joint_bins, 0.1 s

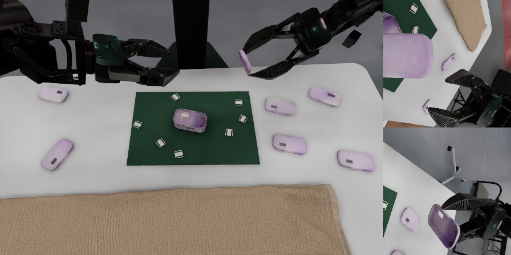R joints -84 -55 117 -93 -54 -29 49, 355 -50 182, -24 89 -38, 95 30 9, 61. L joints -62 82 -95 -120 74 3 -29, 354 115 170, 22 -89 -39, -84 -38 38, 46. Camera 715 -23 559, -47 1 -88, 4 100 -1

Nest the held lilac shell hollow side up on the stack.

133 123 128 123 120 125 125 166 132 120 126 134 124 114 122 96
